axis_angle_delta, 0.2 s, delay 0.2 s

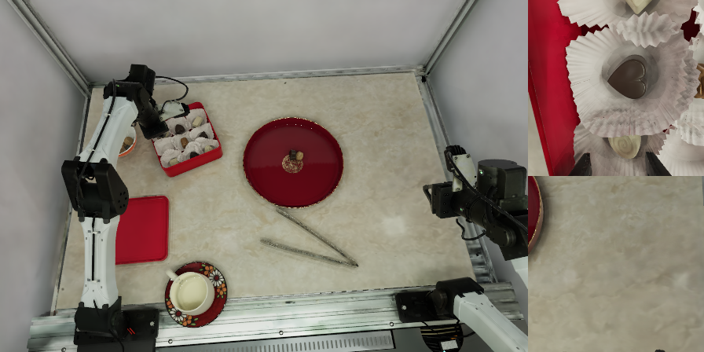R 245 -377 207, 62 6 -78, 9 -100 -1, 44. L 545 322 47, 20 -2 -98, -91 -37 -18, 36. Camera -10 37 927, 40 -2 -92, -6 -100 0

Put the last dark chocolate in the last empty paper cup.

right position: 0.0 0.0 0.0; gripper: 4.4
left position: 0.0 0.0 0.2; rotation: 0.04 -0.97 -0.24 0.3; gripper: 3.5
